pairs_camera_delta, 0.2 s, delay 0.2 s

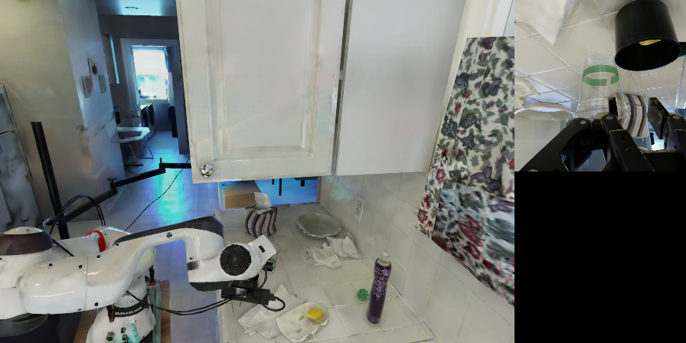R -10 315 978, 12 34 93, -98 -9 16, 35. Camera 769, 0 -94 -35

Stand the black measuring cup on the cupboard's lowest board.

position x=+4 y=-5 z=+8 rotation rx=-0.4 ry=+1.8 rz=-1.2 grip=+1
